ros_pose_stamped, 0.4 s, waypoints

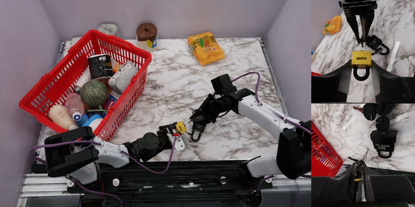R 238 -116 92, 21 45 -87, -56 -67 -48, 17. L 180 -40 109, 56 -81 -16, -77 -43 -47, 44. Camera -162 56 938, 49 -1 -87, -2 -100 0
right_pose: {position: {x: 0.2380, y: -0.1163, z: 0.0915}, orientation: {x: -0.914, y: 0.317, z: -0.028, w: 0.253}}
right_gripper: {position: 0.0174}
left_pose: {position: {x: 0.1801, y: -0.0396, z: 0.1094}, orientation: {x: 0.565, y: -0.512, z: 0.630, w: 0.151}}
left_gripper: {position: 0.0438}

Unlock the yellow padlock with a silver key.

right_pose: {position: {x: 0.2398, y: -0.1128, z: 0.1000}, orientation: {x: -0.912, y: 0.311, z: -0.032, w: 0.264}}
right_gripper: {position: 0.0000}
left_pose: {position: {x: 0.1820, y: -0.0376, z: 0.1075}, orientation: {x: 0.569, y: -0.511, z: 0.628, w: 0.144}}
left_gripper: {position: 0.0000}
